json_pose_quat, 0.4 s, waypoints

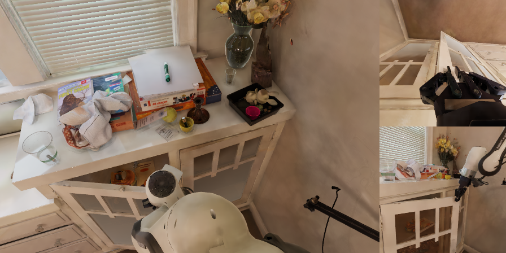R 547 -115 -118, 30 -5 -95, 19 98 0, 21. Camera 168 -11 754, 55 -34 -76, -53 -85 -1
{"arm": {"position": [0.547, -0.115, -0.118], "rotation": [0.152, 0.094, 0.984, -0.013], "gripper": 0.021}}

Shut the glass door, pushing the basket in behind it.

{"arm": {"position": [0.637, -0.163, -0.127], "rotation": [0.229, 0.120, 0.966, -0.028]}}
